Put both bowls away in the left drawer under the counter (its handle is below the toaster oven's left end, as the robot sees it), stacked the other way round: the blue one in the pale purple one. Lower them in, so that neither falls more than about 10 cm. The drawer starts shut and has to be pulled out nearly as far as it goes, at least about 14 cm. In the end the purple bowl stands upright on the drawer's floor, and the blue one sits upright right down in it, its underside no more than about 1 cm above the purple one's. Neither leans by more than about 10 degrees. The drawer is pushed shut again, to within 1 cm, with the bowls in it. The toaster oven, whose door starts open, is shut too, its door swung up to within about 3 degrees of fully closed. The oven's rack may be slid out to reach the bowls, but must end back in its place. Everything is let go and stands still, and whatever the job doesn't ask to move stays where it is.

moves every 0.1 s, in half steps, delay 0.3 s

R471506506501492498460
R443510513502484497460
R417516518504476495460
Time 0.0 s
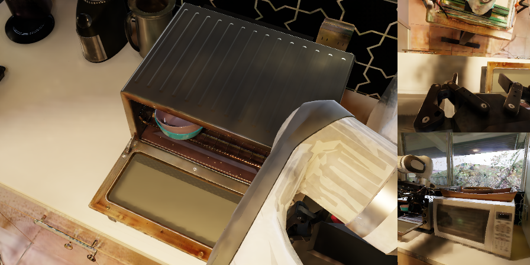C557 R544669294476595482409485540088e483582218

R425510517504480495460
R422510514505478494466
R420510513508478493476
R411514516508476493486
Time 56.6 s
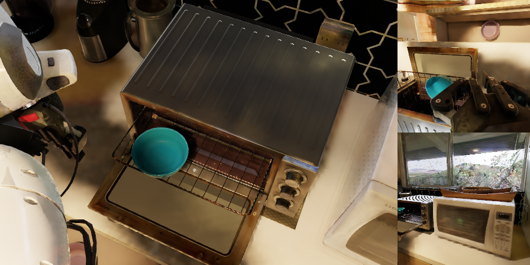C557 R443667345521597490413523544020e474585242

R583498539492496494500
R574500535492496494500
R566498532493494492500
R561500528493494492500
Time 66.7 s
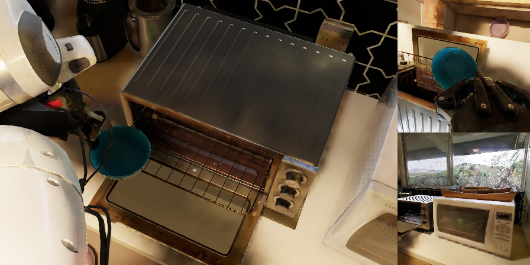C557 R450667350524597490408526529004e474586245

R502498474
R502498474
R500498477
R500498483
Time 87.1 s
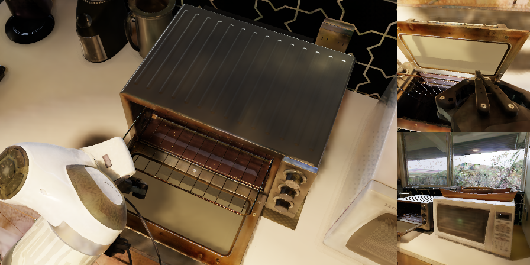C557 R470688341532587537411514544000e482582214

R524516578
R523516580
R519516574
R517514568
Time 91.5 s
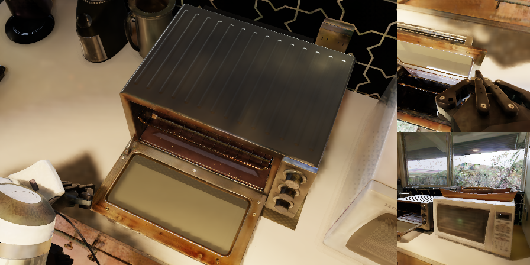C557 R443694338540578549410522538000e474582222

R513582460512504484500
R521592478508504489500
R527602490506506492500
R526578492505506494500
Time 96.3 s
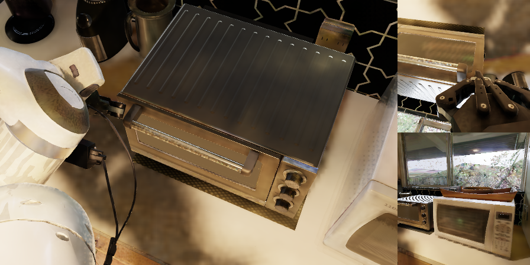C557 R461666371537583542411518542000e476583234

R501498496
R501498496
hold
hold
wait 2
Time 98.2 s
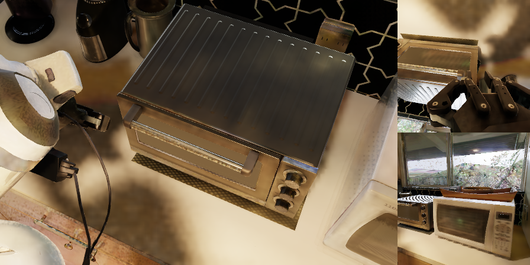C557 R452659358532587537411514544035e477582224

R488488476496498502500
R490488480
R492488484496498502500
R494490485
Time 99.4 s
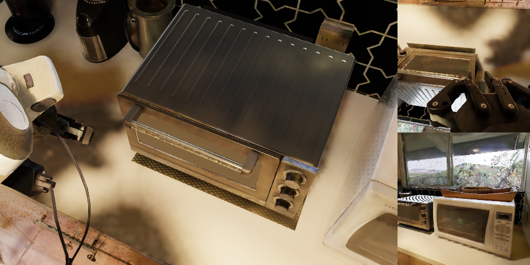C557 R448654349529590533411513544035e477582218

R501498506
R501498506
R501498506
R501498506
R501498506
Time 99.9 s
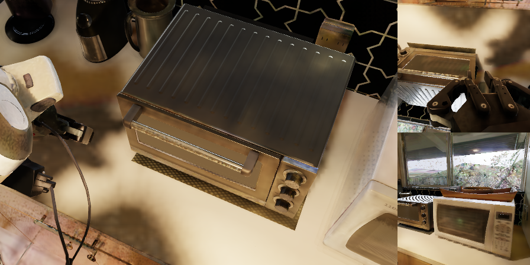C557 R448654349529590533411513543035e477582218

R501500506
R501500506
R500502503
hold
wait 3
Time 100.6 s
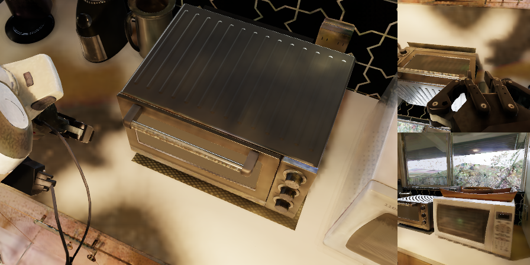C557 R448654349529590533411514543035e477582218

hold
hold
hold
hold
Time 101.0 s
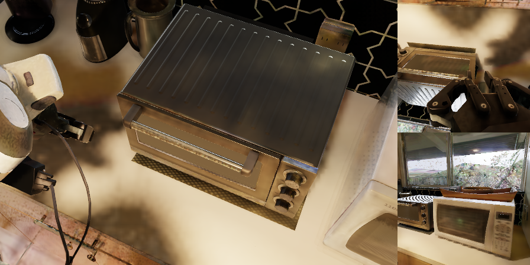C557 R448654349529590533411514543035e477582218

hold
hold
hold
hold
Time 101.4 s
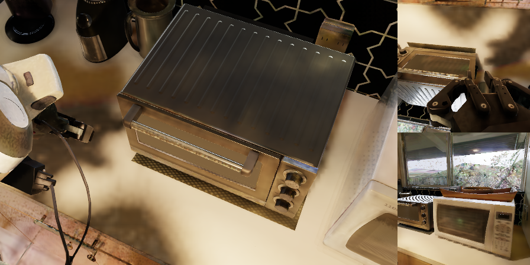C557 R448654349529590533411514543035e477582218

hold
hold
hold
hold
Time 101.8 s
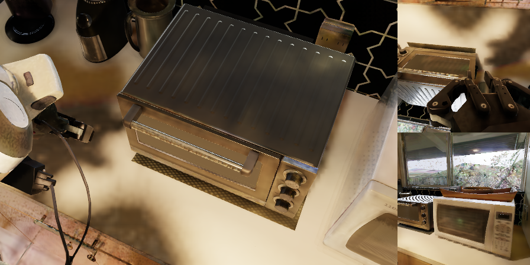C557 R448654349529590533411514543035e477582218

done
